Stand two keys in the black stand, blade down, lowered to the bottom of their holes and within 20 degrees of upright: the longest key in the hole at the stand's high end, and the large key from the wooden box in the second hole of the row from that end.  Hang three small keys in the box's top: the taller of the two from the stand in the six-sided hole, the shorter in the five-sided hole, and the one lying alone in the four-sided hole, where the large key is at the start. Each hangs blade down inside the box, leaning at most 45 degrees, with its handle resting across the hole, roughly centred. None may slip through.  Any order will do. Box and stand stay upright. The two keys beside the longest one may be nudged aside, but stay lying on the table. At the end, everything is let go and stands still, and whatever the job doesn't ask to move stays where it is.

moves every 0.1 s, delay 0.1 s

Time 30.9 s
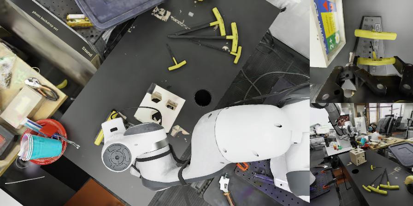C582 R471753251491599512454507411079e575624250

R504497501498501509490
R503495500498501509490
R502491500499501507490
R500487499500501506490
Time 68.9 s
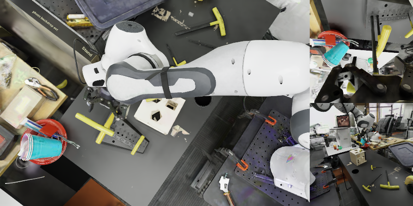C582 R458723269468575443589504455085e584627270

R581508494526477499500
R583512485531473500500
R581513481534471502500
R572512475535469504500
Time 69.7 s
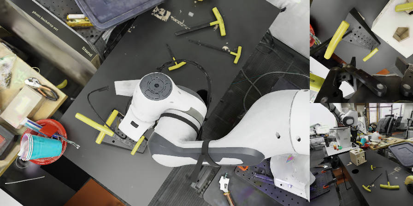C582 R488728259484597482597519517088e599608248

R517522471529464507500
R507530476527463507500
R500536479525463506500
R495539486520467505500
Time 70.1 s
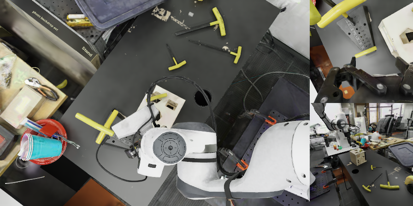C582 R491734250478597507579514559088e601605241

R491542489515471504500
R491537494509480503500
R491530498506486502500
R491519501503493501500
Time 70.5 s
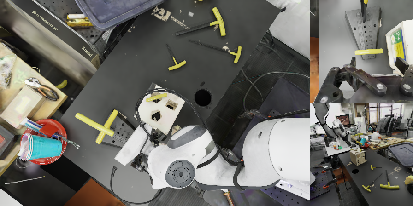C582 R490744246470594517557504582088e595608243

R492510502
R494505502
R496503501
R498504501
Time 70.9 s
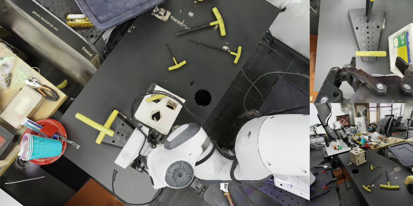C582 R488746246468593517552502585088e591610245

R499504502
R499505502
R499504501
R499502500
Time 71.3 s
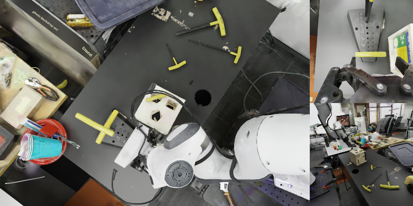C582 R488747247469593518553502585088e591611245

hold
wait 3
R499502499
R498504499501500499500
R495510499503500498500
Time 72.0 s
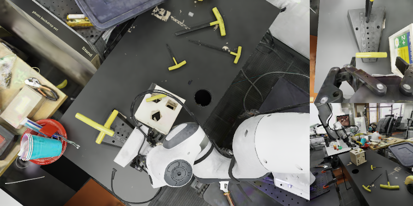C582 R487748246468593517553503585088e590611245

R492516500504500498500
R491520502504500498500
R491522503503501498500
R493520505503501498500
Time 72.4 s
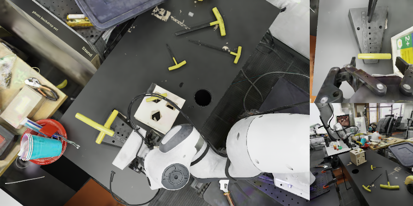C582 R486751245469593519553500585088e587613246

R494516506502501498500
R495511506
R496506505
R498503505
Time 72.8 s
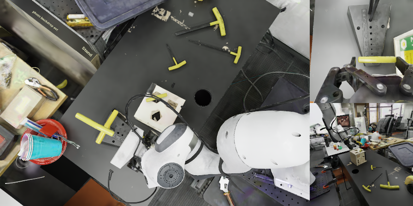C582 R484756246470593519553500585088e583616247

R499501504
R500500503
R500500503
R501500503
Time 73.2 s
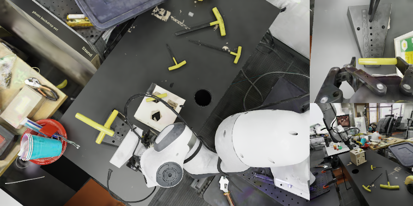C582 R484757246470593519553500585088e582617247

R501500503
hold
hold
hold
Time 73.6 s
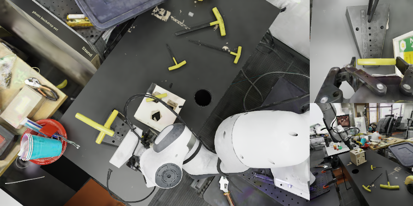C582 R484757247471593521553498585088e582617247

hold
hold
R500499500500500500460
R500499500500500500460
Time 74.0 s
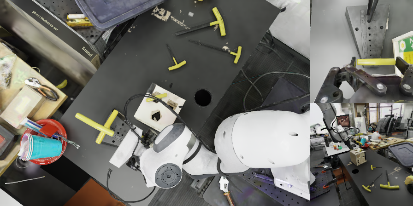C582 R484757247471593521553498585086e582617247

R500499500500500500460
R500500500500500500460
R500500500500500500460
R500500500500500500460
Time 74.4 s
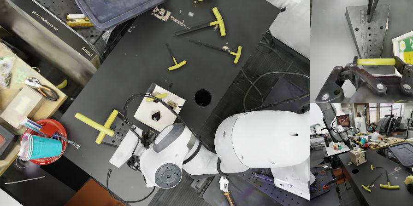C582 R484757247471593521553498585080e582617247

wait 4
R501500499
R501500499500500502490
R502499499500500503490
R504499499500500505490
R504495499500500504490
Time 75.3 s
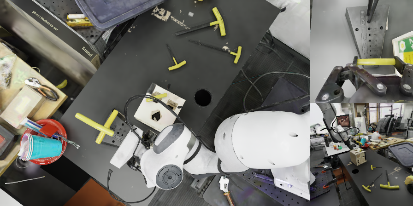C582 R484757247469593522554498584080e582617247

R505491499499500503490
R505485499
R505480499
R506479498
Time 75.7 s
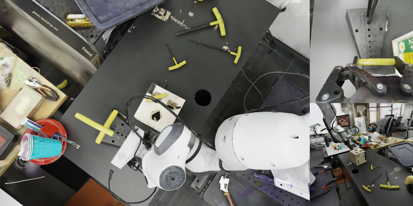C582 R483756247467592523554498584080e582616246

R506481498
R507485497
R508490496
R508494496
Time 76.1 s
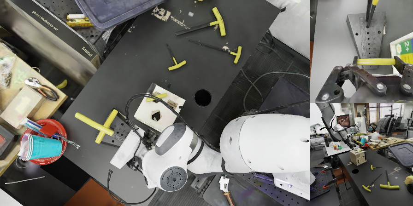C582 R483752248466591524554499584080e585615245

R508496496
R508496496
R508496496
R507496497
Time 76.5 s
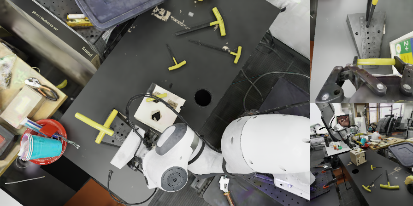C582 R483751248466591523554499584080e585614245

R505496498
R503498499
hold
hold
